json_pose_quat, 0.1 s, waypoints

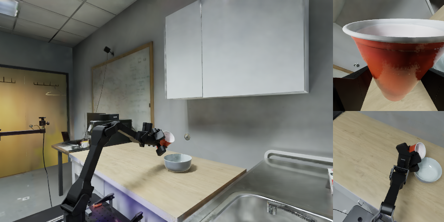R 601 100 143, 96 5 -27, -17 -68 -71, 73. Camera -216 -693 378, 73 68 -2, 68 -73 -1
{"arm": {"position": [0.601, 0.100, 0.143], "rotation": [0.259, -0.736, 0.304, -0.546], "gripper": 0.073}}

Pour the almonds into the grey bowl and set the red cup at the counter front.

{"arm": {"rotation": [0.261, -0.736, 0.305, -0.545], "gripper": 0.070}}
